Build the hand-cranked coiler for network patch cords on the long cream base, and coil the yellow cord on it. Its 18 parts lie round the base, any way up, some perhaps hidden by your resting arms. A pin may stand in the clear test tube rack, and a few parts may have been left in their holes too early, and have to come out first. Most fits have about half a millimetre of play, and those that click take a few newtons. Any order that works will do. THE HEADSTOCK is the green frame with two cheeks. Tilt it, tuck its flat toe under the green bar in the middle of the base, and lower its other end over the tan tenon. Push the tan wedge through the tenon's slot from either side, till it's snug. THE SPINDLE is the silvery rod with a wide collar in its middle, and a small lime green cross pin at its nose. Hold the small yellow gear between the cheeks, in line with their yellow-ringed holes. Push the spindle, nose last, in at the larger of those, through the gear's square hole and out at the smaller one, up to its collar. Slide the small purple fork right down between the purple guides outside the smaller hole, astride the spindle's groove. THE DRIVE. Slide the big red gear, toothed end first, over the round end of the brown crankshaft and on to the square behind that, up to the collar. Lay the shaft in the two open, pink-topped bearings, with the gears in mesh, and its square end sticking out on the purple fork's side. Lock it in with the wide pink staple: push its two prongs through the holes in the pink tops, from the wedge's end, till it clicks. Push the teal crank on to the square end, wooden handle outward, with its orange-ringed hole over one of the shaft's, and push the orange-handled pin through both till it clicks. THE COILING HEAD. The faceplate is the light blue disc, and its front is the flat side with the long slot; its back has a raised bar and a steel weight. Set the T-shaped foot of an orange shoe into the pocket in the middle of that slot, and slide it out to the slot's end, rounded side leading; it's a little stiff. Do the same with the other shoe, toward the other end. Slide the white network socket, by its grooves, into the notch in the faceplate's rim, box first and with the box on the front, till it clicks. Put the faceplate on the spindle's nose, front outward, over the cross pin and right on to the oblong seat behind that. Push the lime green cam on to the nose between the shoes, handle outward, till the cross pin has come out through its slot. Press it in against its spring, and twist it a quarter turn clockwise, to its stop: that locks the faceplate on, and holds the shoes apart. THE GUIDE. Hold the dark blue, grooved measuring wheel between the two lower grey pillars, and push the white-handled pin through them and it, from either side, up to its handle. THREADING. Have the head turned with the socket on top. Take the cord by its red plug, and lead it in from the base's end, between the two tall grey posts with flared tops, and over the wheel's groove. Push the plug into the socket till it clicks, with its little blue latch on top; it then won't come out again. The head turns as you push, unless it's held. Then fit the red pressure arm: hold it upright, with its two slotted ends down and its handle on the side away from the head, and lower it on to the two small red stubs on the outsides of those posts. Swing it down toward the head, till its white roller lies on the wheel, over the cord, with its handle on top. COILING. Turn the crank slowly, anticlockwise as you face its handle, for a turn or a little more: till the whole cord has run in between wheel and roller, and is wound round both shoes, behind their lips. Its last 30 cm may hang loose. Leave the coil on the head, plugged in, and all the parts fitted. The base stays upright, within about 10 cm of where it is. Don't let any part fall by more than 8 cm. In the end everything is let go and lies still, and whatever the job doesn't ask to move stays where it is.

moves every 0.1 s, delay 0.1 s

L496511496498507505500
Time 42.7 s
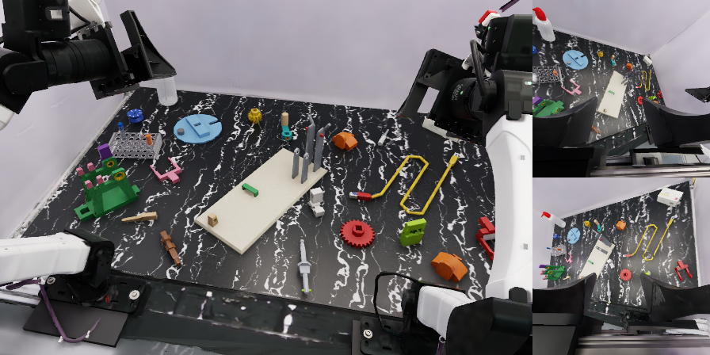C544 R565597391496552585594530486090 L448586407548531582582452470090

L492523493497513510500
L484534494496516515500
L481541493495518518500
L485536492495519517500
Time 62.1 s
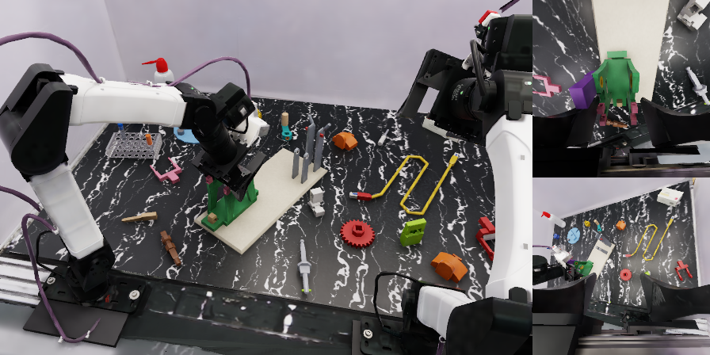C544 R565597391496552585594530486090 L476657409525592531576501435083

L499498500
L500498501
L501497501
L502497502
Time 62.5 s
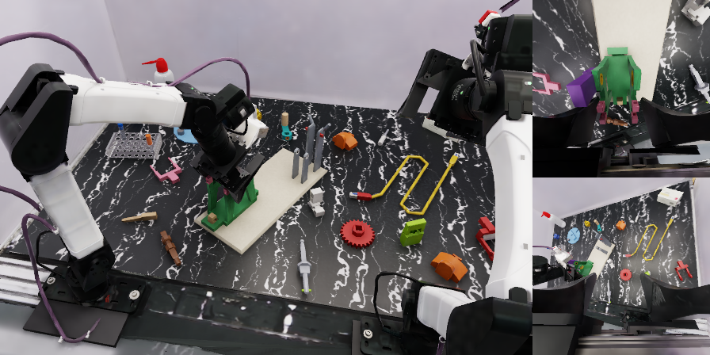C544 R565597391496552585594530486090 L475658408524592530576501435083

L503497502
L503497502
L502498502
hold
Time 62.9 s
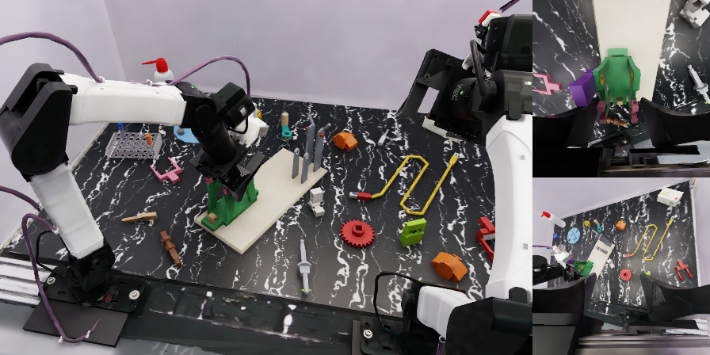C544 R565597391496552585594530486090 L476657409524592530576501436083

hold
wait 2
L494489494498500502500
L487478488496500504500
L487465487497500503500
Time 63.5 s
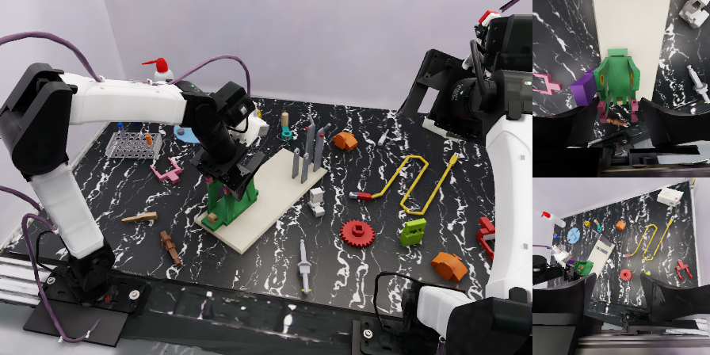C544 R565597391496552585594530486090 L475655408523593529576501436083

L488458487497499502500
L485458493497493500500
L482460498497486498500
L476475501495480497500
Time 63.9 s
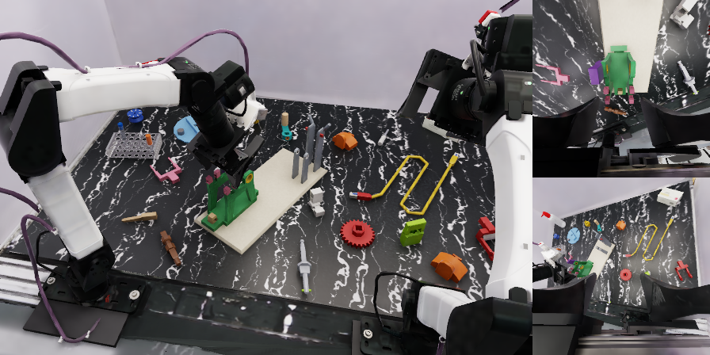C544 R565597391496552585594530486090 L475644408523593529578501437083

L471486503493475497500
L469495503493473497500
L472497501493473496500
L474498500494473495500
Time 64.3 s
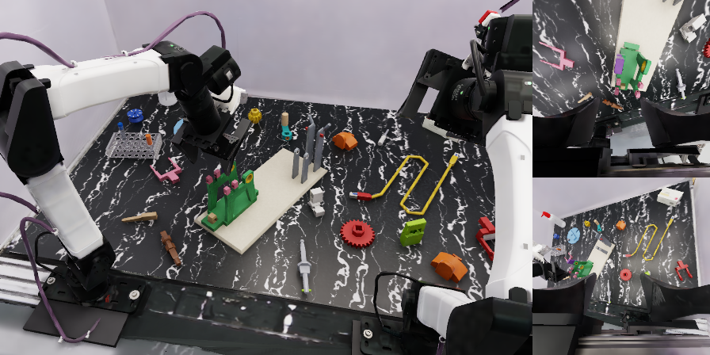C544 R565597391496552585594530486090 L468641410518594529590496457083

L474502498493473495500
L473507496492473496500
L472512494491473497500
L472514493491473497500
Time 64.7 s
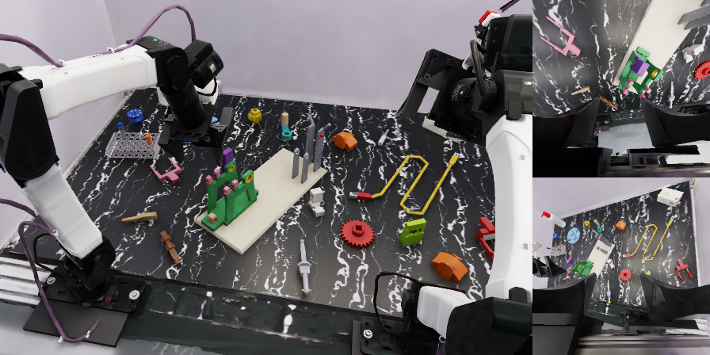C544 R565597391496552585594530486090 L460641413513595529598491485083

L473514492491473496500
L474514492492473496500
L475514492492473495500
L476515492492473495500
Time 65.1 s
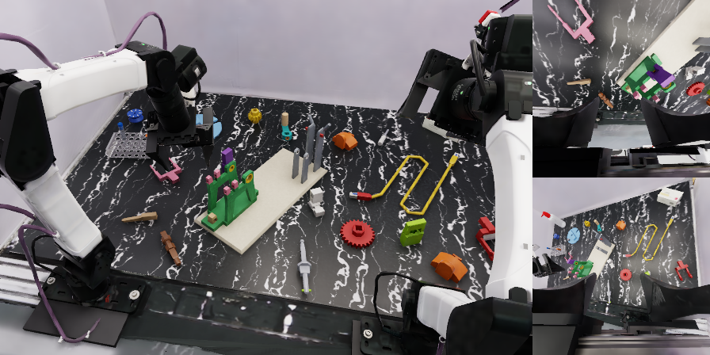C544 R565597391496552585594530486090 L453644413508596526599489513083

L477515492492473495500
L478515492492473495460
L479515491493473495460
L479516490493472495466
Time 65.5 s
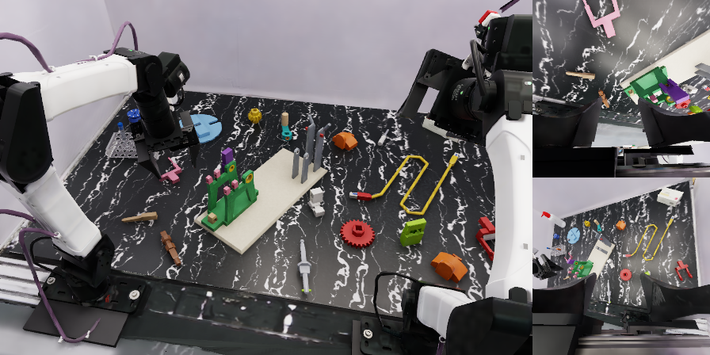C544 R565597391496552585594530486090 L446648413503598522591488539045

L480516490494472495493
L481515490495472495495
L482515490495473494500
L482515490495472494500
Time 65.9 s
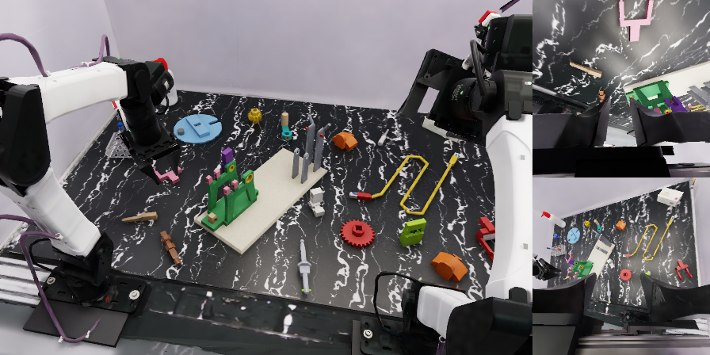C544 R565597391496552585594530486090 L440652411500598518579489560038

L482515489495472495500
L483516489495472495500
L483516487495473495500
L484516487495472495500
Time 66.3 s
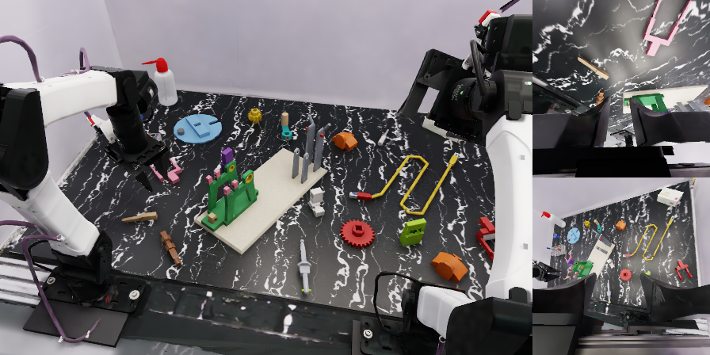C544 R565597391496552585594530486090 L433657410498599513557490582038

L484516486494472495500
L485516486494472495500
L485516485494472495500
L485516483495472496500
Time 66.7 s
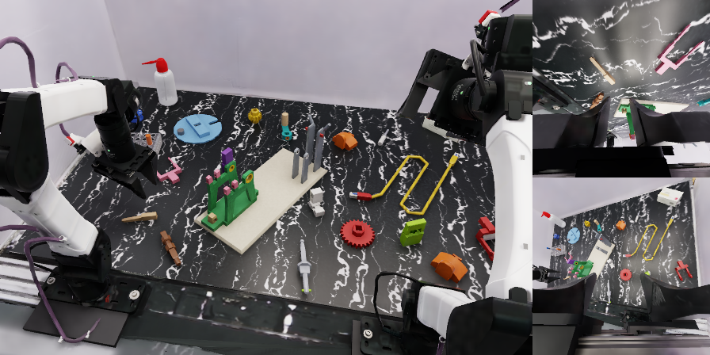C544 R565597391496552585594530486090 L429660408498600509536492593038

L486516483495472496500
L491512485496480496500
L493511486496482496500
L494511486496483496500
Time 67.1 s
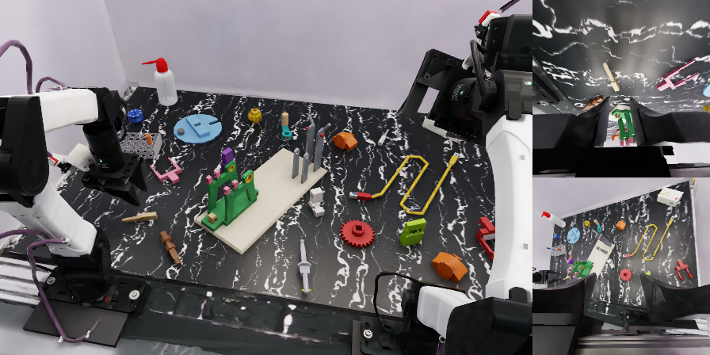C544 R565597391496552585594530486090 L424664406498600505511495599038

L494512484496483497500
L496510485496487497500
L497509485496489497500
L497508486496490497500
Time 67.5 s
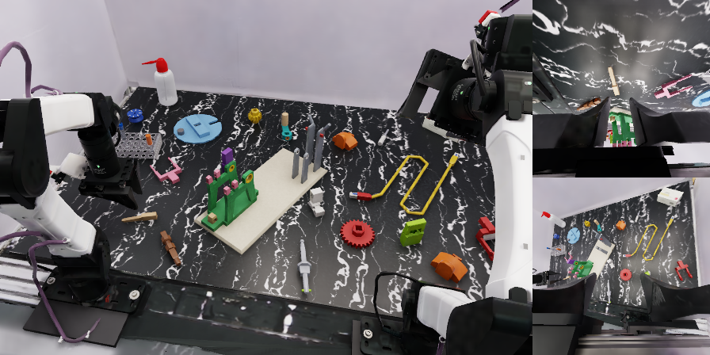C544 R565597391496552585594530486090 L422665405498600504499496600038

L496509484496490497500
L496510483496490497500
L498509484496491497500
L500507486496493497500
